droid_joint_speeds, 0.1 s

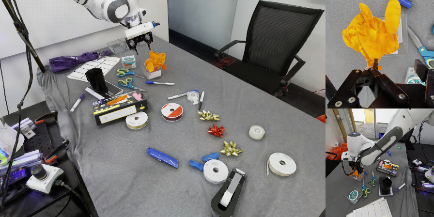R joints 13 40 0 -90 0 143 -59, 738 171 153, 22 5 -98, -92 34 -19, 70. Camera 281 -727 624, 39 63 -68, 82 -57 -6

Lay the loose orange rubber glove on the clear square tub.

[0.00, -0.43, 0.00, -0.21, 0.00, -0.23, 0.00, 0.09]
